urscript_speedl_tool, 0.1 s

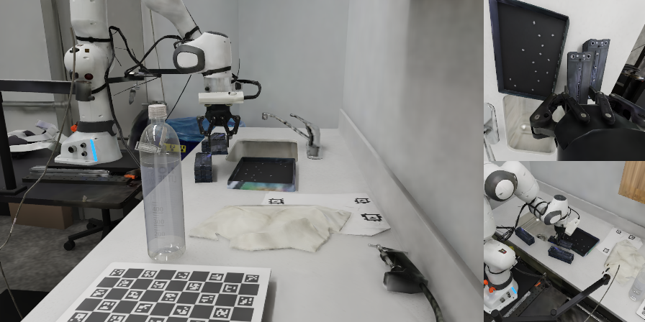R -77 297 1217, -1 100 1, -100 -1 -8, 54. Camera 387, 0 28 96, 100 1 0

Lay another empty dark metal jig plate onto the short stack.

speedl(in_tool([0.047, 0.093, 0.010, 0.00, 0.00, 0.00]), a=5)
rq_move(215)
